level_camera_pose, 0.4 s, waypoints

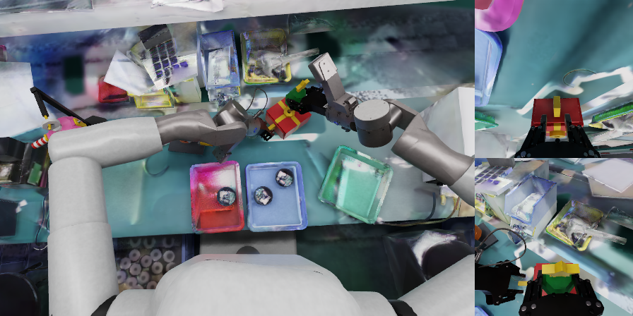R 152 676 371, -46 65 61, 80 0 61, 50. L 70 788 318, 41 87 29, -59 0 81, 30. Camera 855, -3 96 27, 100 4 0
R538669343454565561580500561050 L518697329541587529441500581030

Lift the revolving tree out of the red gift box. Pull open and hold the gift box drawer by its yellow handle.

R537669343454565561580500561007 L517698329540587530441500581030
